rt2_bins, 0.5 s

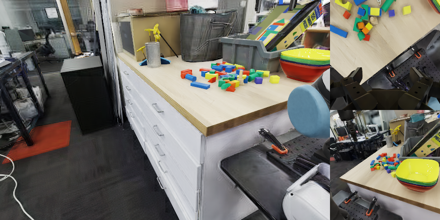R 330 2 300, -2 0 -100, -65 -76 1, 85. Camera -101 582 303, 81 -34 -47, -42 -91 -6

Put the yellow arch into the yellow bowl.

0 170 131 97 129 127 113 35
